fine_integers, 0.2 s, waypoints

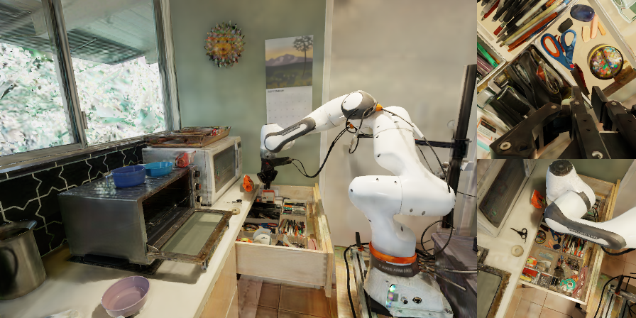R 498 -428 296, 5 0 -100, 58 82 3, 17. Camera 198 756 737, 35 -91 -22, -93 -35 -4
49767,-42781,29645,9388,29462,206,1742

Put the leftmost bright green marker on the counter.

44788,-48276,26858,4879,31049,427,1793
